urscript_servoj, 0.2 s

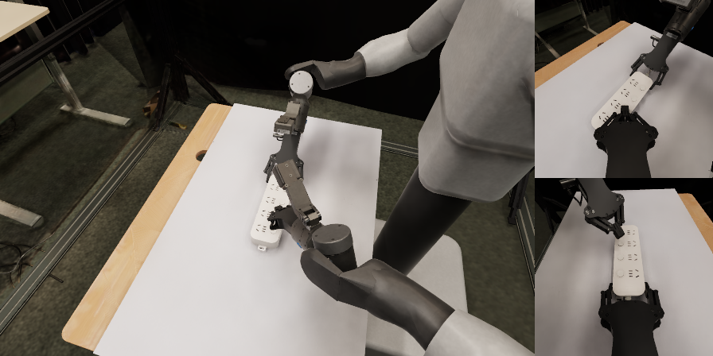R joints 23 28 -48 -81 3 12 55, 352 10 40, -1 77 -64, 100 1 0, 67. L joints 18 51 24 -115 -26 20 -15, 334 124 79, 51 -61 -61, -76 -65 1, 0. Camera 244 521 693, 18 -61 -77, -96 -28 0
servoj([0.3931, 0.4938, -0.8336, -1.4155, 0.0489, 0.2071, 0.9651]) # right
rq_move(19) # right
servoj([0.3113, 0.8904, 0.4121, -2.0086, -0.4610, 0.3577, -0.2690]) # left
rq_move(255) # left

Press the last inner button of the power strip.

rq_move(51) # right
servoj([0.3119, 0.8915, 0.4078, -2.0112, -0.4601, 0.3609, -0.2676]) # left
